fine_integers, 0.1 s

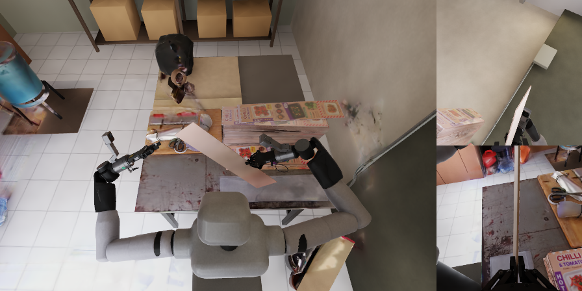R 348 -105 290, 6 84 -54, 98 -14 -11, 2. L 389 296 387, 28 -90 34, -83 -5 56, 33. Camera -122 25 1222, 52 0 -86, -2 -100 -2
34781,-10457,28954,-17601,-14342,-8495,248,38876,29596,38654,12344,-4086,10698,3303

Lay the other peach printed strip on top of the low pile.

36427,-15832,29095,-18743,-16041,-10645,0,38872,29515,38852,12317,-4049,10672,3414
